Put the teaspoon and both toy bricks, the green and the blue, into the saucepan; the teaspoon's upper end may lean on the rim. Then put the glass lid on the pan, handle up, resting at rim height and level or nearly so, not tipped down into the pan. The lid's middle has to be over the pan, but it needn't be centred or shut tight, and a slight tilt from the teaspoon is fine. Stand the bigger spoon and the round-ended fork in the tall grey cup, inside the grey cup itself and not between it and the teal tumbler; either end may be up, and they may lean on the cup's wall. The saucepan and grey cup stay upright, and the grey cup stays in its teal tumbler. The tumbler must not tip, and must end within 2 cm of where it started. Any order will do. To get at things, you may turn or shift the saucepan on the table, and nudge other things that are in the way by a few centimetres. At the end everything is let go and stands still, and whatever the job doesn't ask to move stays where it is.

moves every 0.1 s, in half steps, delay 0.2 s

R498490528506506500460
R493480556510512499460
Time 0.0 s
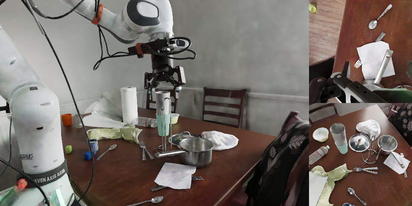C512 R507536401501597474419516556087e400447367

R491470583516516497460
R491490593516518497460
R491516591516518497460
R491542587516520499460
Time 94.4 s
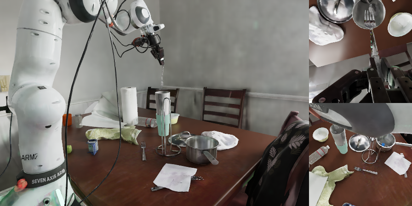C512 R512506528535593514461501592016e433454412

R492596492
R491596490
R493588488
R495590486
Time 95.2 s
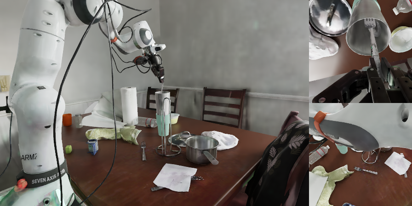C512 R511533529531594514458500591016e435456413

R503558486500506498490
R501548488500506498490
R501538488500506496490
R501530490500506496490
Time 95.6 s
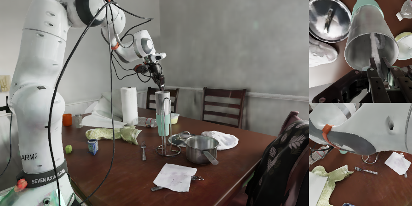C512 R511544529531594514459500591016e437457414

R501522490500506496490
R501518490500506498490
R501518490
R501520490
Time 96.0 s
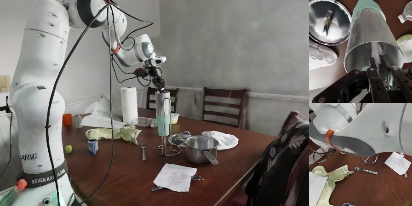C512 R511548528531594514459500591016e438458415

R502520492
R500516492500504496490
R500512492500504496490
R499508490500506496490
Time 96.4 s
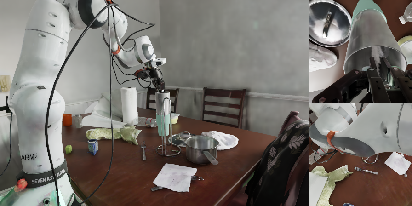C512 R511550528531594514459500591016e438458415

R499504490500506496490
R501502490500506496514
R502502492500506496509
R499502490500506496509
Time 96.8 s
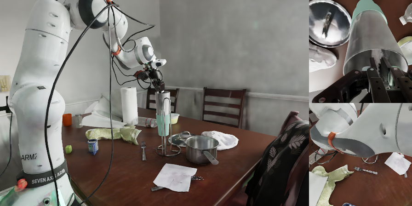C512 R511551528531594514459500591015e438458416

R498502492
R498500492
R498498492
R500496492
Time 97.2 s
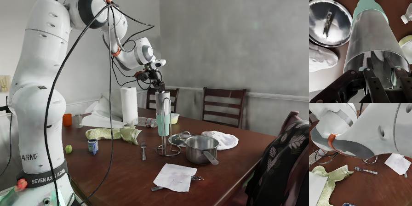C512 R511552528533594514461500592024e438458416

R500494494
R498496496
hold
hold
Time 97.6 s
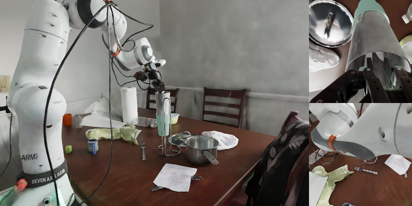C512 R511551527533593514461500592024e437458416

hold
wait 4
R498452500
R496404498
R473404478
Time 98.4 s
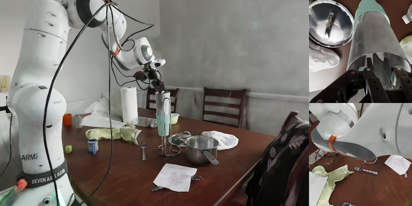C512 R511551527533593514461500592024e436457414

R447424457494502504500
R426458442492500504500
R412490433490500507527
R408506427492502504527
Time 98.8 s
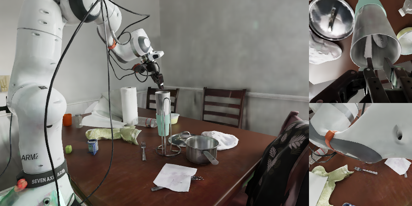C512 R508538524536592514463500593024e431453410

R407512425492506504524
R406516427494506504516
R406516431494506504507
R406518435494506504500
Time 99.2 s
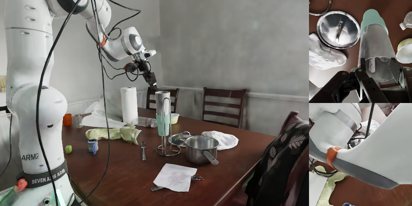C512 R496539516535593511463503593051e424449403

R406522441496508504500
R405526446496508504500
R407528451496508504500
R407534459496508504500
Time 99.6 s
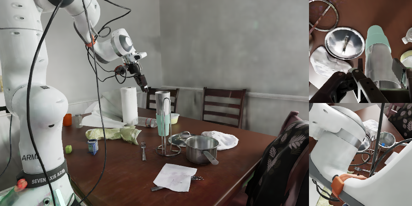C512 R483542508535593508466505594051e417447397

R408536465496508504500
R410538471496506504500
R410542477496506504500
R413546481498508506500
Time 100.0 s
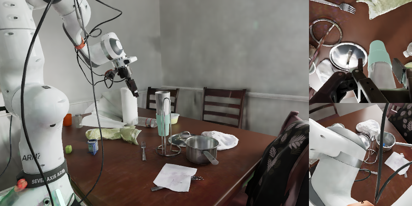C512 R470548503534594505469506595051e413446393

R415546487498508506500
R417548491498506506500
R416550497500506506500
R418550499500506506500
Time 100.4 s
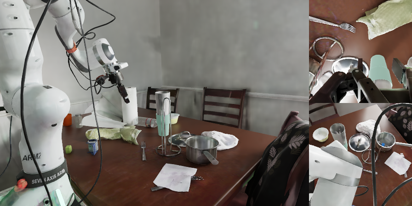C512 R456557500533594502472508596051e410446392

R416554503500506506500
R416558505500506508500
R418560509500506508500
R420562509500506508500
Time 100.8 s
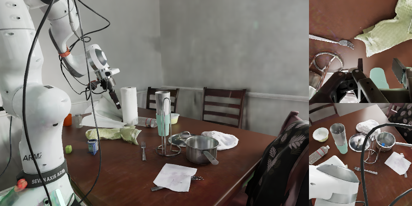C512 R446563499532595501475507597051e409446393

R418562507500504508500
R420560507500504508500
R418558503500504508500
R418558501500504508500
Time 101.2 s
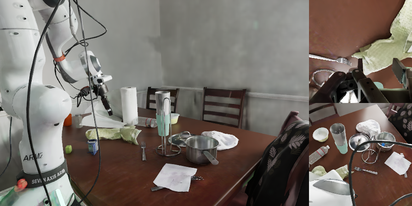C512 R434572499529596501477506597051e410447396

R420556499502502506500
R417552493502502506500
R415550487502502508500
R415546483502502508500
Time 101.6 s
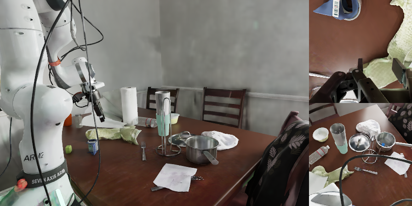C512 R422580497526597501479504598051e410447399

R414542477502502506500
R414538473502502506500
R414536471502502506500
R414534469502500506500
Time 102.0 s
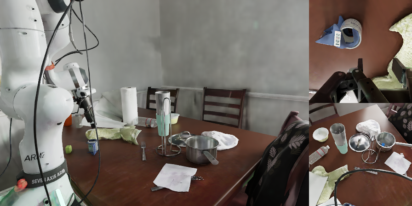C512 R410586492523597502480503598051e409448400

R414532467
R414530467
R416526467502502504500
R420524471
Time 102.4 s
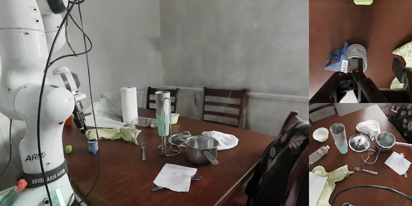C512 R398591486522597503480502598051e407448400

R430520474
R441516479
R453514487
R459510492
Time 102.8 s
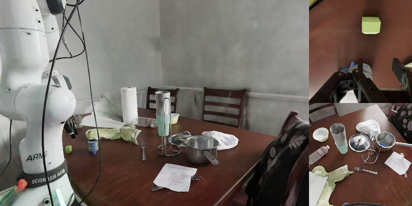C512 R388594480522598504480501598051e405448400

R464510496
R466508498
R466508498
R468508498
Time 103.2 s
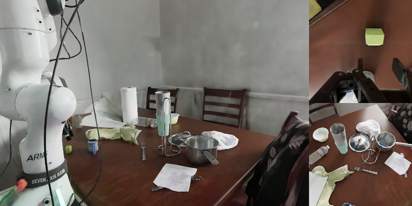C512 R384595478522598504481501598051e405448401

R468508498
R468508498
R472506500
R478504501
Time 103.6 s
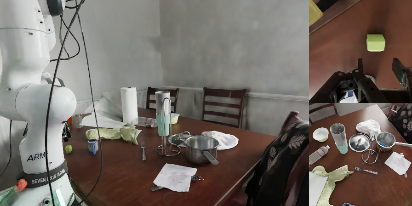C512 R382596477522598504481501598051e404448401

R482504505
R484502507
R484502507
R484502507
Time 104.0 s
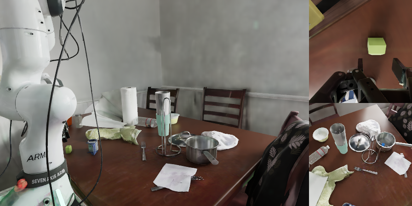C512 R380596476521598504481500598051e404448402

R486502507
R490500509
R494500508
R496500508
R500500504
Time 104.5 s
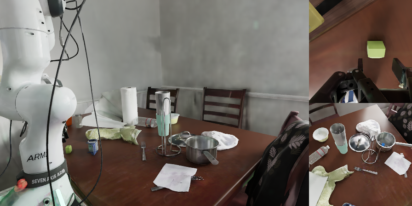C512 R379596477520598504480500598051e404448402

hold
hold
hold
hold
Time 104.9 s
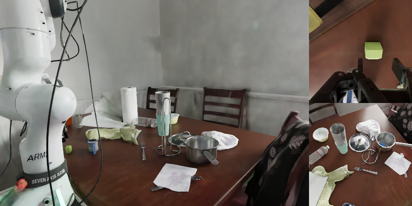C512 R379597477520598504481500598051e405449403

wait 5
R508526500
R512552499
R510572499
R504584500496502506500
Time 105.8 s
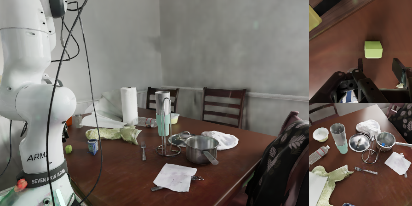C512 R380599477523597505479500598051e406450407

R496576504496502508500
R490562505496502508500
R486542505498502506500
R484528505500502506500
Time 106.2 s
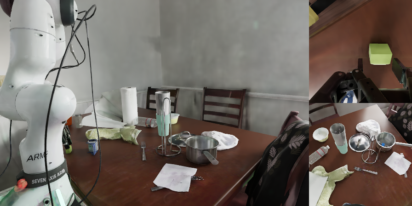C512 R383609477522597503480501598051e410453415

R484516505
R486510505
R488506505502500504460
R490506503502500504460
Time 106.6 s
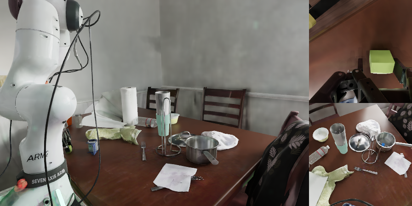C512 R382610477522598503481502598051e411455419

R490506503502500504460
R492506502500500504461
R492506500500500504468
R494506498500500504468
